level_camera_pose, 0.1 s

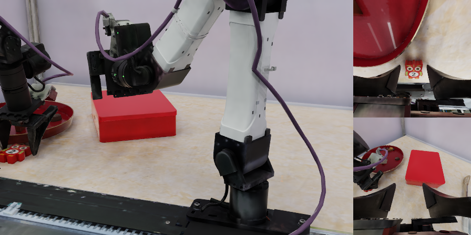R -143 278 1023, -38 20 90, 92 -1 39, 80. L -367 416 1009, 7 97 21, 95 0 -33, 79. Camera 435, 0 32 95, 100 0 0
R464570506462520590592499539080 L408604502507597521595500467079

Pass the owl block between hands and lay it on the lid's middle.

L409604503507597522595500468039
